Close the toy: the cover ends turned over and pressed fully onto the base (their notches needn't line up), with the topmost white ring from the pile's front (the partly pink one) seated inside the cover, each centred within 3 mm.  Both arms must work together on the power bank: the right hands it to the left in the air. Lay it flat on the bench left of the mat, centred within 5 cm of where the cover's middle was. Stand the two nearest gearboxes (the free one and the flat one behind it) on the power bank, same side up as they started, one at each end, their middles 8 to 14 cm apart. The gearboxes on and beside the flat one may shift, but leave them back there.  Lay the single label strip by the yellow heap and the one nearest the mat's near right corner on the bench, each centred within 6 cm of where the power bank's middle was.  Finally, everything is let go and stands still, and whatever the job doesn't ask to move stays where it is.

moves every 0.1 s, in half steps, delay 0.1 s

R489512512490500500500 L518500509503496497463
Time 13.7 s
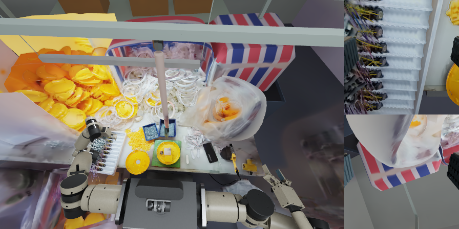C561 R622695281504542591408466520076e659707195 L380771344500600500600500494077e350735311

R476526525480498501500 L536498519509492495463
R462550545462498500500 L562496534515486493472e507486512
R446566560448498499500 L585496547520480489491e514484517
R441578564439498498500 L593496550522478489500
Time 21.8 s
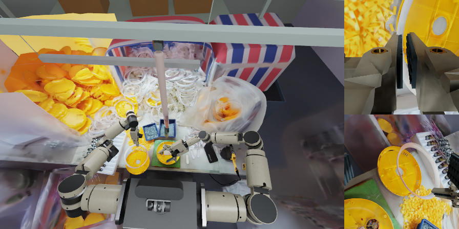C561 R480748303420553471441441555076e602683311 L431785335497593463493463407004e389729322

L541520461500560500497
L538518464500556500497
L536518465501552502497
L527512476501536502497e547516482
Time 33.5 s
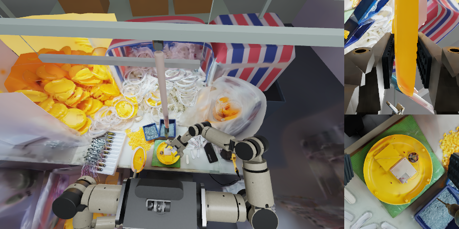C561 R495749312462592490426476563076e574647288 L435782289512490599424435502017e367768208

L522474505495516437490e494498499
L521478506493514441490e498494491
L518482506490512441490
L521482506490514438490
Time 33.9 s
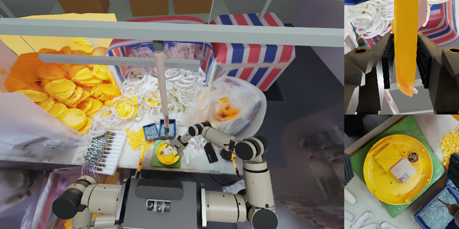C561 R495749312462592490426476563076e574647288 L440776291518488598403479515017e366769210

L521486506489514439490
L521488506487512440490e506498492
L522490508485510440490e510494484
L518496509483510441490
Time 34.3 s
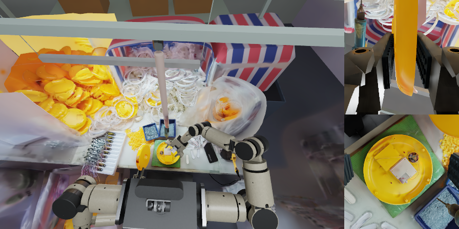C561 R495749312462592490426476563076e574647288 L445774292522488597407527524017e366770212

L520496509483512441490
L520496509480512441490e503500497
L520498509480512441490e505496488
L527504511480512441490
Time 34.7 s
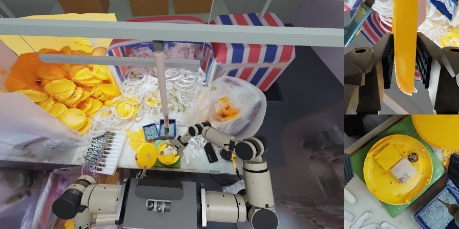C561 R495749312462592490426476563076e574647288 L449773294526491596432570524017e367771213

L534508513479512442490
L552522519478514445490e524510514
L570534525477518447490
L581542532479518452490
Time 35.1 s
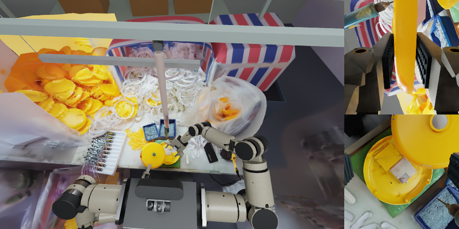C561 R495749312462592490426476563076e574647288 L459777298533495594473595514017e371773216

L589546536481518458490
L577534537488510473490e559512524
L562522537494502487490e563502505
L540518527495500494490
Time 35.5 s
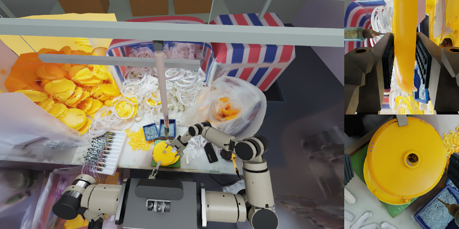C561 R495749312462592490426476563076e574647288 L477786305542497591499600504017e381777224

L525508518
L512504508
Le505496488
Le503496485
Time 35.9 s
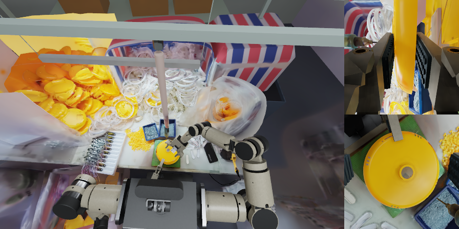C561 R495749312462592490426476563076e574647288 L482788308542497591501600503017e388778225

hold
hold
hold
hold
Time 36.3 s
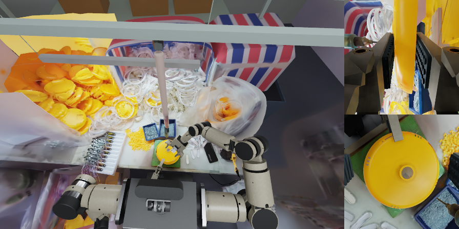C561 R495749312462592490426476563076e574647288 L482787309541497591501600503017e388777224

hold
R498512504497512503472 L503508497
R496522508493524504472 L506518498497500500490
R494540515487542506478 L504516502
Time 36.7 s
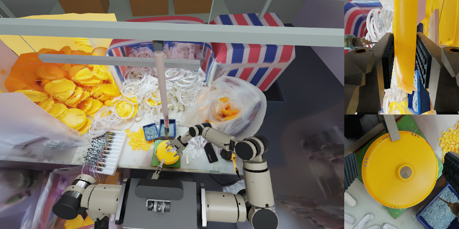C561 R494750313461591491431477568062e574648289 L482789308541498591501600502017e388777224

R491556523484558508495 L501512502e507494484
R491560520482564510500 L500512500e506492482
R491562520482566510500 L497512500
R492564522481566508500 L500506500
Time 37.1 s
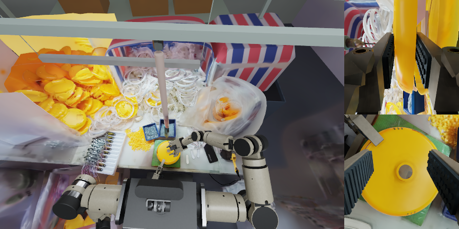C561 R492762319452588501470483594048e575652294 L483792308541498591501600502017e390776222

R491564520479564509500
R491556518484556508500
R492546512485548507500
R494532508489532506500
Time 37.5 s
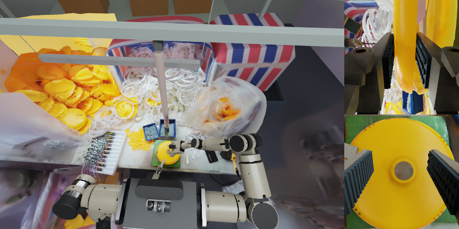C561 R490775324449585513517495598048e575661300 L483792308541498591501600501017e390776223

R497522503494520502500
R498510501496510501500
hold
hold
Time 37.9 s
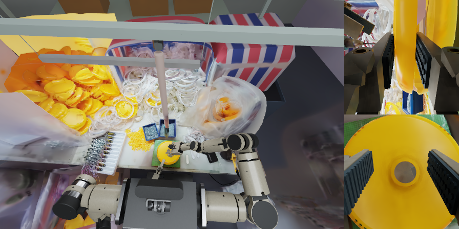C561 R489779324450585516530500595048e574665302 L483792308541498591501600501017e390776223

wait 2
R498508501 L500496500500500500514
R497516503 L500494500500500500508
R497520500 L500496500500500500506
R497522500
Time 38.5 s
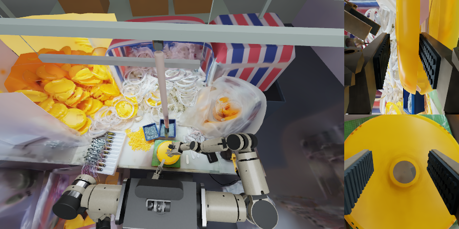C561 R489781325450585516530500595048e574667303 L483791308541498591501600502025e390776222

R496522501 L492500484
R497522500 L485502469
R499522498 L482502456
R500520500 L477500447
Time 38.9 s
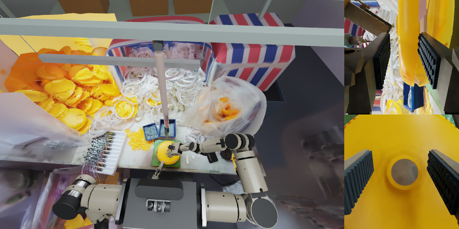C561 R489786325450585516530500595048e574672305 L480791304541498591501600502025e388776220

R500516500 L481502458
R500516500 L488502473
R500508500 L494500487
R499502498 L499500496
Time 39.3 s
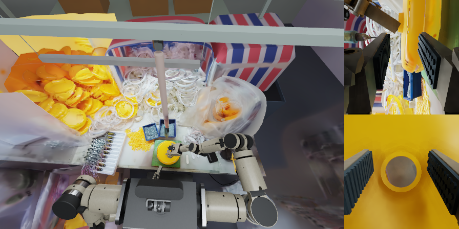C561 R489789325450585516530500595048e574676307 L477792296541498591501600502025e384774216

hold
hold
hold
hold
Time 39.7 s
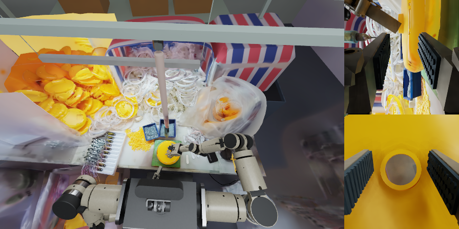C561 R489789325450585516530500595048e574676307 L477791296541498591501600501025e384774215

hold
hold
R500502500
R500504500
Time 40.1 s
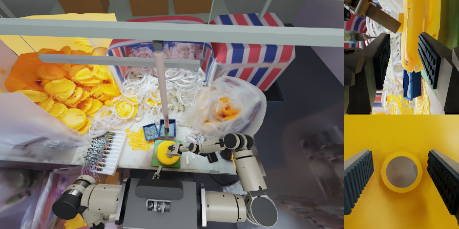C561 R488790325450585516530500595048e574676307 L477791296541498591501600501025e384774215

R500504500
R500504500
R500504500
R500504500
